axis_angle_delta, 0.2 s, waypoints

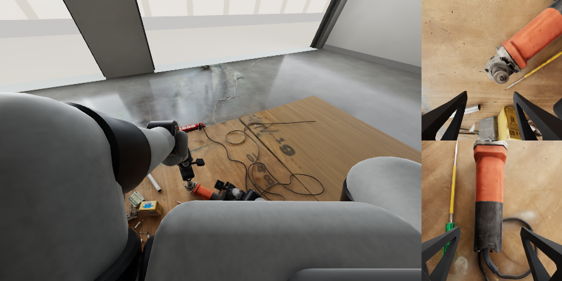R 368 -14 107, 23 53 -82, 91 -41 -1, 89. L 471 189 160, 0 0 -100, -92 -39 0, 67. Base. Camera 60 58 906, 69 -1 -73, 0 -100 2

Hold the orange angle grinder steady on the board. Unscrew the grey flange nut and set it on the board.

right position: 0.1 0.0 0.0; rotation: 0.46 -0.87 0.16 0.2; gripper: 8.9
left position: -0.4 -0.1 -0.3; rotation: -0.02 -0.01 -1.00 3.5; gripper: 6.9
base: 0.0 0.0 0.0
